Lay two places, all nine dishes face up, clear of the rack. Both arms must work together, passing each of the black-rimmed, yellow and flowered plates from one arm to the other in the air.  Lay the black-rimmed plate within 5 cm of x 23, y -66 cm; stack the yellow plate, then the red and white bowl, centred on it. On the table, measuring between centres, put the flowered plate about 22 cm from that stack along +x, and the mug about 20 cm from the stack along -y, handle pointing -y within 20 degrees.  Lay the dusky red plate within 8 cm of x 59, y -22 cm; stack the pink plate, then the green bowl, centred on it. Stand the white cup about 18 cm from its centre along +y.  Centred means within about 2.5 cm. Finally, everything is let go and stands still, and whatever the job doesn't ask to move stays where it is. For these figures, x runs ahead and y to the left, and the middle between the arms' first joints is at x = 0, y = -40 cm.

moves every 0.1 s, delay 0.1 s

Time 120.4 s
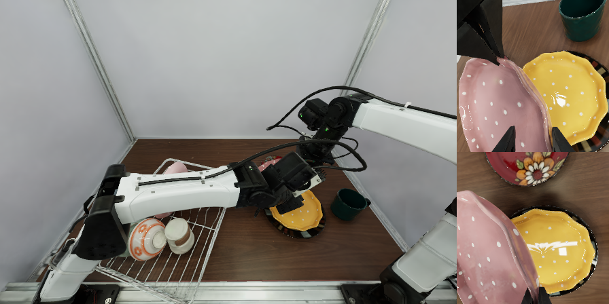C538 R561601353486598515598516485005 L547601334555565553536539415031

R497495501502502503496 L467480494493496502500
R498495501502502502496 L464485503489494501500
R498495501502501502496 L463496512486493503500
R498495501 L467511514484494504500
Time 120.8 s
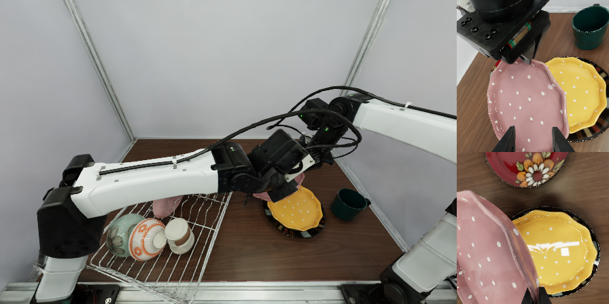C538 R561601353486598516597517483005 L538585336555562556545535418031

R493492501502500504496 L469517514482495505512
R489489500502500505496 L471513512481496503512
R484487500503500506496 L471503511481496500508
R485487500503499506496 L479501504484498499500
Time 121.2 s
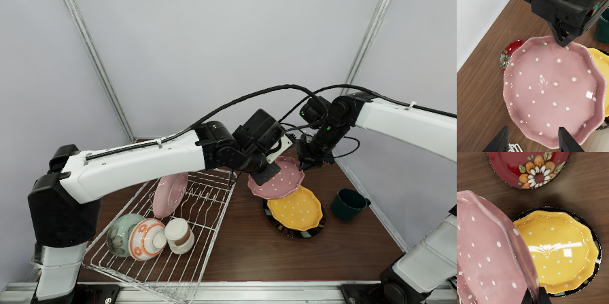C538 R560599353484597517597519482005 L528585346549569553553526419043

R480483501504499507496 L476498503484497498500
R477480503505499509496 L475499502482497497500
R473477504505500510496 L471500505480496497500
R476478505505500509496 L478503502483497498500
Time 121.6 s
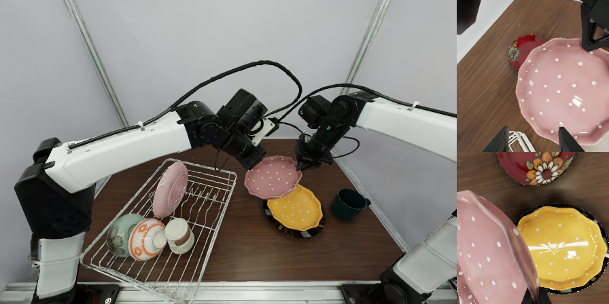C538 R557598352481597518596522482005 L520579351549571551559516421043

R472475506507500510496 L475502503483496498500
R470475507507500511496 L474503499481496497500
R466473507508501512496 L470501499479496496500
R471475508507500511496 L478503496482498497500
